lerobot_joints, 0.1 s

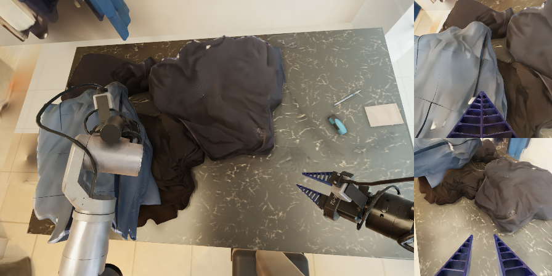R joints 22 -149 -40 -137 -144 -6 -109, 363 19 276, 42 75 -52, 87 -49 0, 35. L joints 67 125 85 -75 80 68 65, 512 569 318, 54 43 -72, 32 -90 -29, 0. Camera 296 205 896, 29 13 -95, 4 -99 -13
{"right_j1.pos": 22.5, "right_j2.pos": -149.2, "right_j3.pos": -40.3, "right_j4.pos": -136.5, "right_j5.pos": -144.5, "right_j6.pos": -6.4, "right_j7.pos": -109.1, "right_grip.pos": 34, "left_j1.pos": 67.4, "left_j2.pos": 125.3, "left_j3.pos": 84.7, "left_j4.pos": -75.1, "left_j5.pos": 79.9, "left_j6.pos": 68.2, "left_j7.pos": 65.0, "left_grip.pos": 0}

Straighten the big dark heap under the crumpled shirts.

{"right_j1.pos": 22.5, "right_j2.pos": -149.2, "right_j3.pos": -40.3, "right_j4.pos": -136.5, "right_j5.pos": -144.5, "right_j6.pos": -6.4, "right_j7.pos": -109.1, "right_grip.pos": 35, "left_j1.pos": 63.6, "left_j2.pos": 129.6, "left_j3.pos": 77.4, "left_j4.pos": -73.3, "left_j5.pos": 82.4, "left_j6.pos": 65.3, "left_j7.pos": 66.5, "left_grip.pos": 0}
